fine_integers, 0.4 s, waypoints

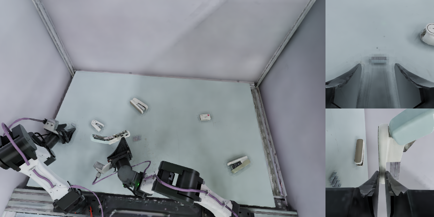R 264 162 106, 86 52 -1, 1 -1 100, 9. L 348 463 29, 94 -31 -17, -32 -95 -2, 50. Camera -84 -28 938, 54 2 -84, 7 -100 2
26412,16218,10578,9151,16014,15994,912,34787,46329,2913,22278,-3763,18901,4954

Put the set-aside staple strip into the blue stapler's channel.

26414,16182,10562,9119,16035,16045,0,35344,46142,2052,22299,-3717,18850,5046
